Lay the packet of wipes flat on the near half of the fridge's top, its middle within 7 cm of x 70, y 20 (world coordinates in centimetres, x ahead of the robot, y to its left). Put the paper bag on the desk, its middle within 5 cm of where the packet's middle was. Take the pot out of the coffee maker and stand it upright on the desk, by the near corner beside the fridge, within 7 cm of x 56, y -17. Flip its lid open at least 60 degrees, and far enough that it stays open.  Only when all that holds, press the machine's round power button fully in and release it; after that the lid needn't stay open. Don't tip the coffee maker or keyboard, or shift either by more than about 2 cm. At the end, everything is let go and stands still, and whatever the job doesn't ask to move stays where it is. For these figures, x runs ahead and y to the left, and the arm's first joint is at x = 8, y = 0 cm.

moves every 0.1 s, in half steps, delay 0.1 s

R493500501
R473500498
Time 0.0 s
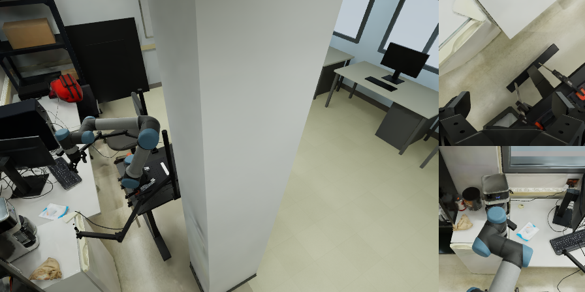C542 R270797527499600501520499598085

R444502496
R412506495
R384514494
R358526494
R335540494
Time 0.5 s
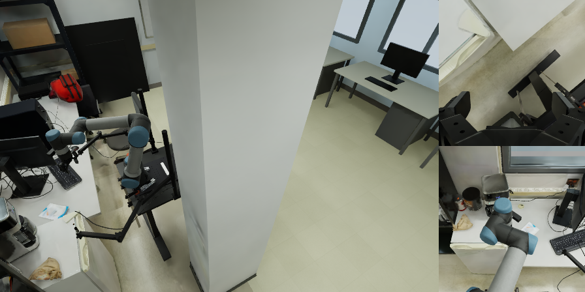C542 R246800526499600501520499598085

R319558496
R308580498
R302604500
R300626504
R305648508
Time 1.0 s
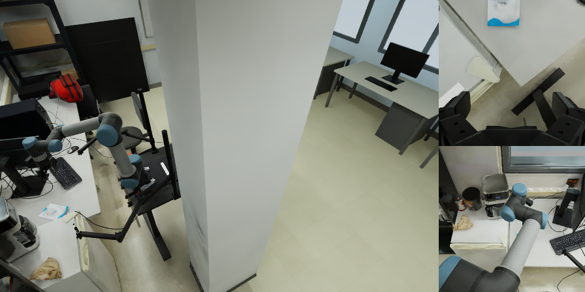C542 R203821525499600501520499598085

R315668510499500498500
R330684513
R350692516
R371696517
R392692518
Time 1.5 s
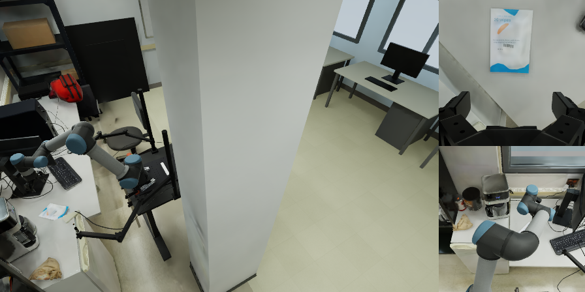C542 R167862528499600501520499598085

R414684517
R435664518
R454638513
R469604512
R485568507
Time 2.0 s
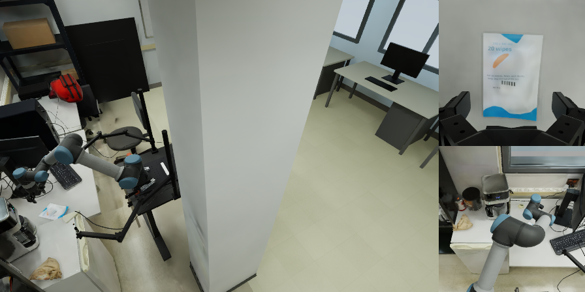C542 R154893531500600501520499598085

R494532505
R501512502
R501504502
R504504502
R504504502
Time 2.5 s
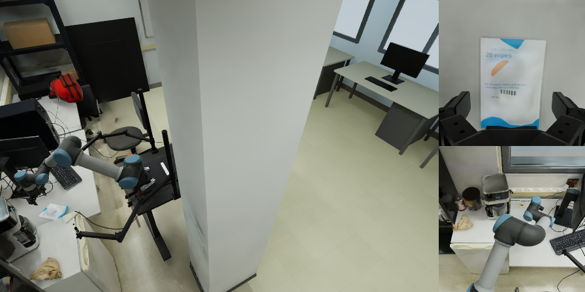C542 R154895531500600501520499598085

R504504502
R503504500
R503504500
R503504500
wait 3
R492510496494500499500
R472534487481502502500
R443566473467504506500
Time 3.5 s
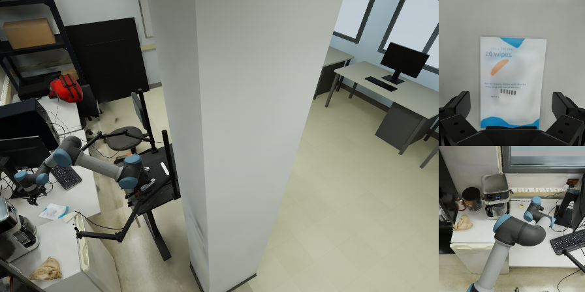C542 R151899530499600494520506598085

R420590463455506510500
R410600459447504511500
R410596463444504513500
R421584470447504513500
R440564481457504513500
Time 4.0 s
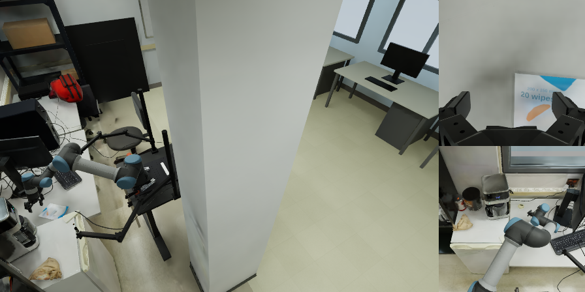C542 R135918522491591459522542588085

R461540490473502508500
R482516496488500504500
R492502499
R496498501
R496498501
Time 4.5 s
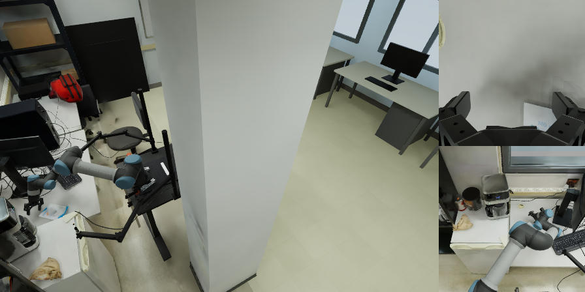C542 R130924521488585448521553582085

R496496501
R496496501
R497496500
R498498501
hold
R500506500501500502460
R500514500501500502460
R500522500500500500460
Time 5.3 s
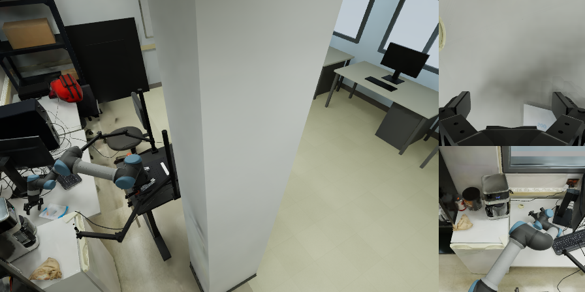C542 R130924521487585449520553582071

R502526499499500498474
R502524499500500500488
R502522499
R513512497
R526508495499498498500
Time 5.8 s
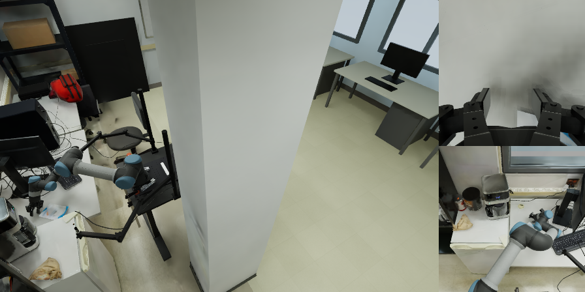C542 R130928521487585449520553582045

R536504494499496498500
R533500494500494500500
R529500495
R529498495500496500500
R531498494500496500500
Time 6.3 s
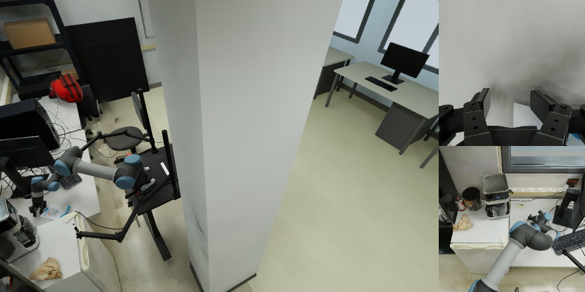C542 R137929520489585448518553583045

R536498494500494500500
R535498496
R535498496500494500500
R535498496500494500500
R532496495500494500500
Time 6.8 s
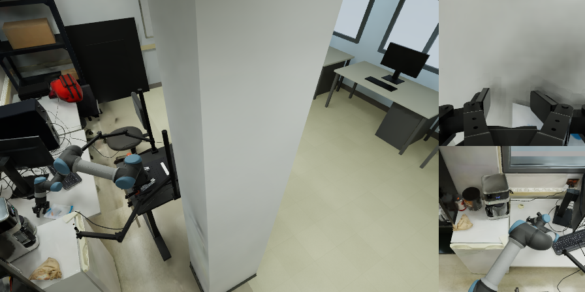C542 R144929519491585448514553584045

R533496497500494500500
R533496497
R534498499500494500500
R533498500
R530498499500494500500
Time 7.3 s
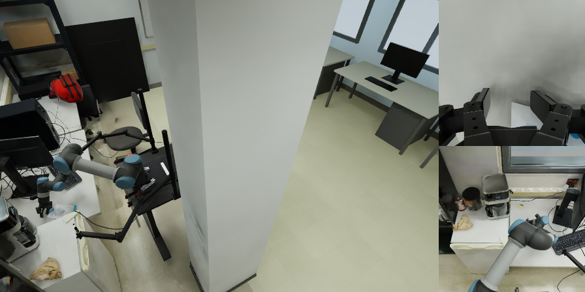C542 R152929519493585447511553584045

R527498499
R524498499500494500500
R523498500
R520496500
R517498499499498498500
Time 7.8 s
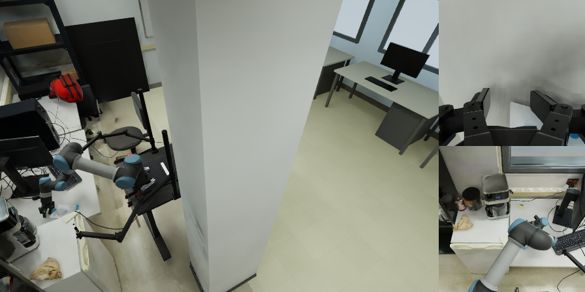C542 R156929519494585447508553584045

R516498500
R516498500500496500500
R516498500
R514498499
R513498500
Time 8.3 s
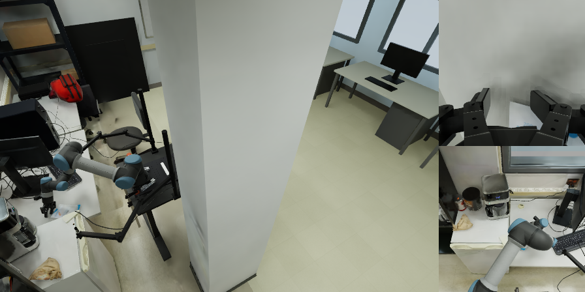C542 R159929519495585447507553584045

R513498500502498499500
R510498500
R510498500
R510498500
R510498500
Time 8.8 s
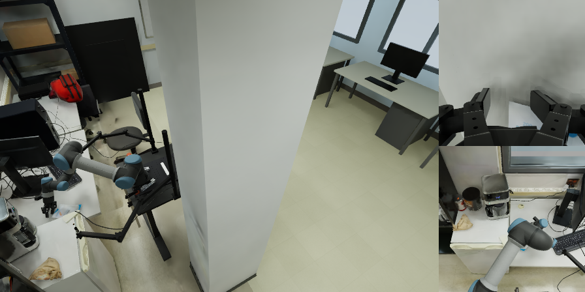C542 R161929519496585447506553585045

R508498501500498500500
R508498501
R508498501
R509498498
R509498498
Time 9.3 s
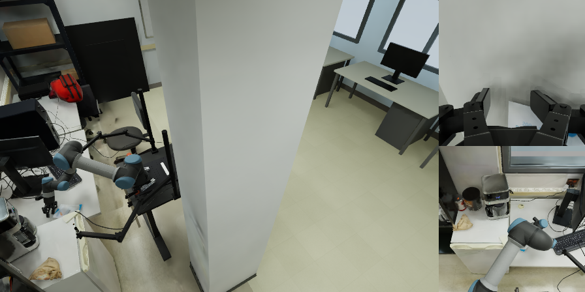C542 R162929519496585447505553585045

R510498500
R510498500500498500500
R508498501
R507498499
R504498499
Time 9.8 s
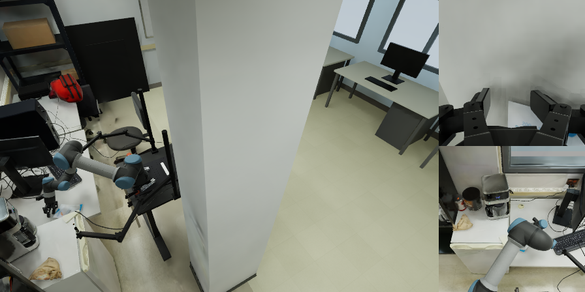C542 R163929519497585447505553585045

R504498499
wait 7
R497500487
R494500477
R493500468
R493502468500502500500
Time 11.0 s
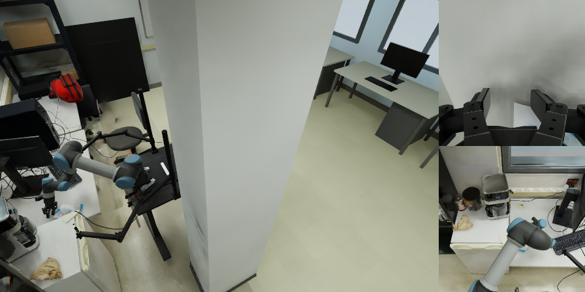C542 R163928517497585447505553585045

R500500500
R500500500
R508498527
R504500525
R499500508
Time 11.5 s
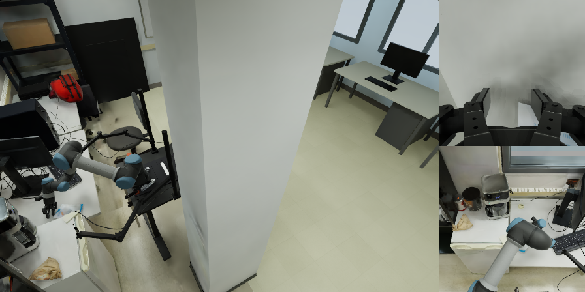C542 R164928517496585447505553585045

hold
hold
R496494501500504500500
R493486501500508500500
R490488490500514500500
R487492480500518500500
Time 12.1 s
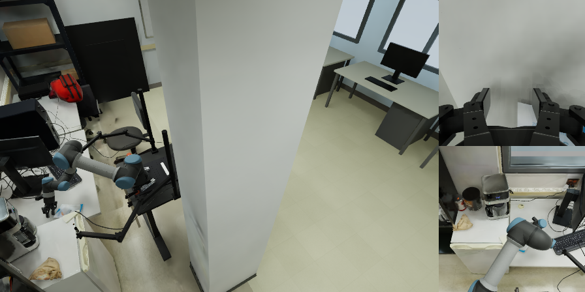C542 R163926517494585447509553584045

R486498473500520500500
R494504482500512500500
R501512492
R508516497
R509516498
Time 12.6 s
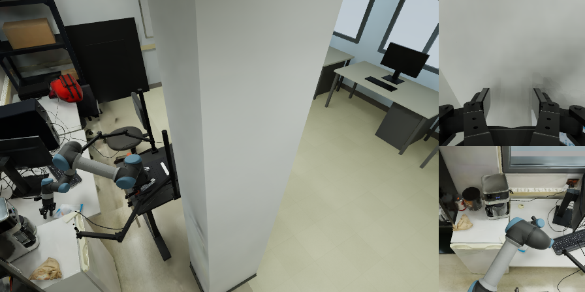C542 R161927514490585448516553583045

R518512496500496500500
R529508495499494498500
R536506494499490498500
R536502494499492498500
R536502494500490500500
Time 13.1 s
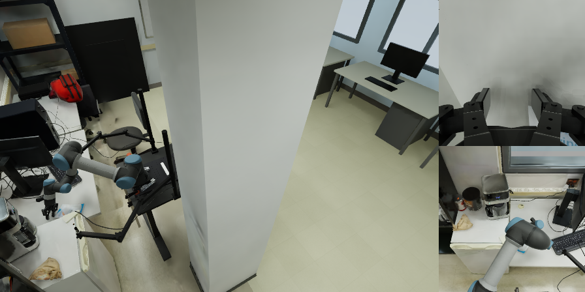C542 R167928514492585447512553584045

R536500494500492500500
R535500493500490500500
R531500494500492500500
R531500494500492500500
R533500497500492500500
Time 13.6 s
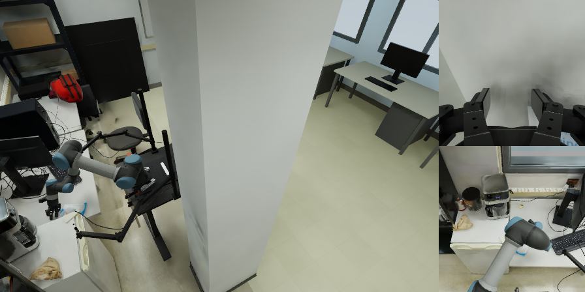C542 R174928513496585447507553585045

R536500497500490500500
R536500497500490500500
R536500497500490500500
R536500497500490500500
R536500497500490500500
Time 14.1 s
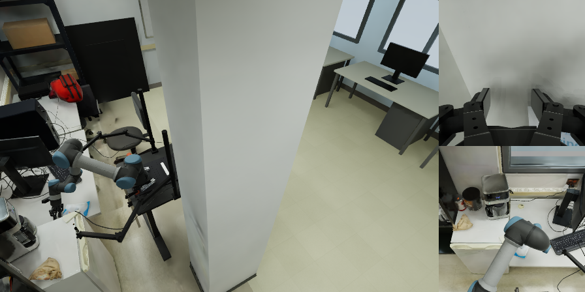C542 R181928512499585447501553585045

R527500499500492500500
R527500499500492500500
R528500501500492500500
R535500503499490498500
R535500503499490498500
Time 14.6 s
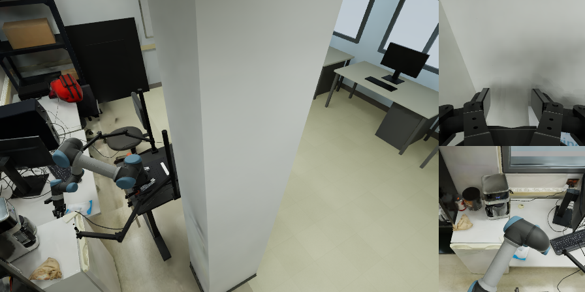C542 R188928512503585447495553585045

R535500503500490500500
R535500503500490500500
R535500503500490500500
R527500502500492500500
R526500507500492500500
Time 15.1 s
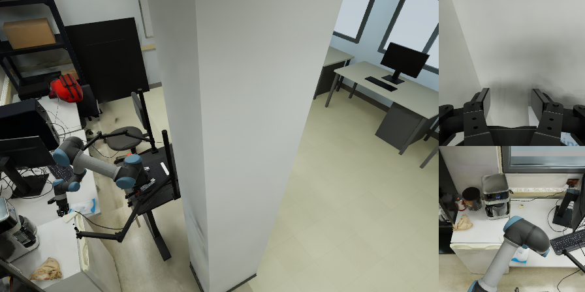C542 R195928513507585447488553584045

R525500513500490500500
R530500519500486500500
R529500518500486500500
R530500519502486499500
R532500518502488499500
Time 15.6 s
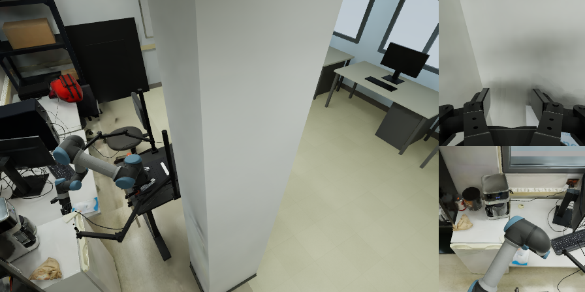C542 R202928517512585448480553582045

R527500515500490500500
R524500517500492500500
R522500521500492500500
R525500526500490500500
R525500526500490500500
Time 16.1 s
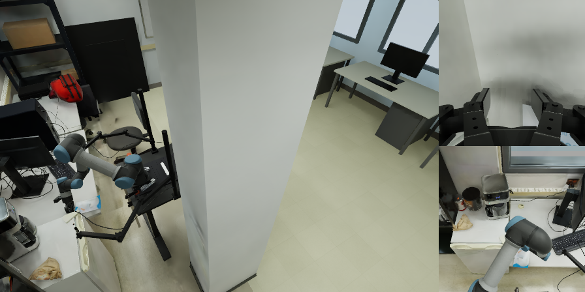C542 R207928521516585449474553581045

R525500526500490500500
R521500524502492499500
R521500524500494500500
R523500523500494500500
R525500526500494500500
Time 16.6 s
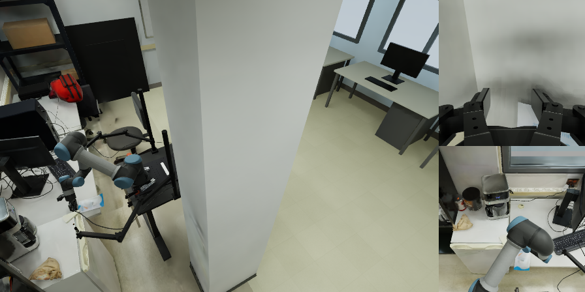C542 R211928526518585450470553579045

R525500526502494499500
R520500522502496499500
R509466511
R497430502
R507424499490504497500
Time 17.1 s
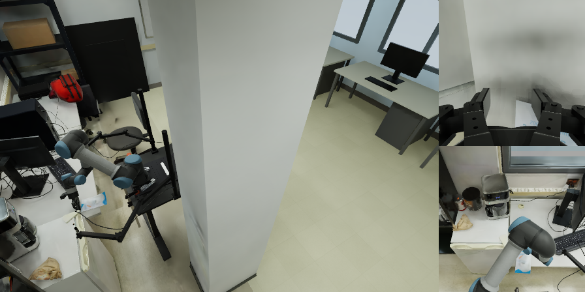C542 R214921529520585451468553578045

R523444500483508495500
R541456501474514493500
R547446501473518491500
R544448501473518491500
R538454500475514491500
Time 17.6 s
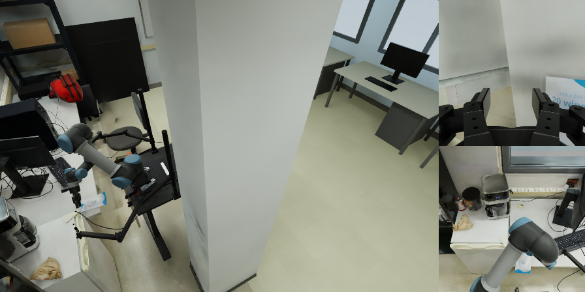C542 R222910530519574435479567571045

R520474500486508495500
R508488501494504499500
hold
hold
hold
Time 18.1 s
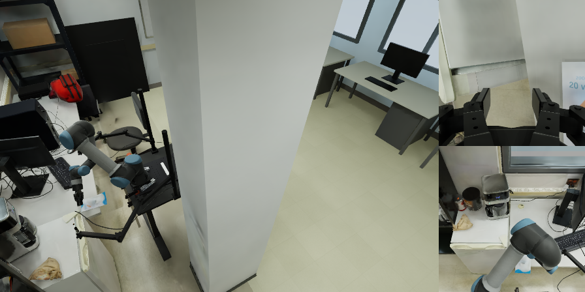C542 R225907530518570431482572567045

hold
R500504513499498498500
R507520551496498495500
R516538602491496492500
R532554645483496488500
R549556667476494488500
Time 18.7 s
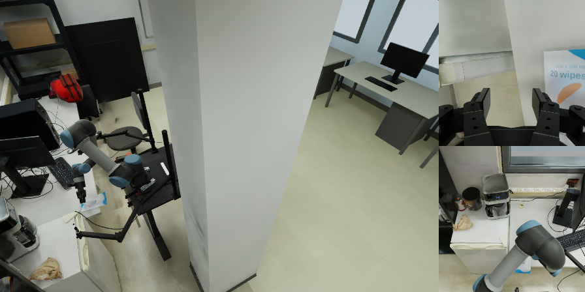C542 R228912544522565428484576563045

R569550672469494489500
R579536659464496493500
R579524636462498497500
R568514604466500501500
R548508564477500503500
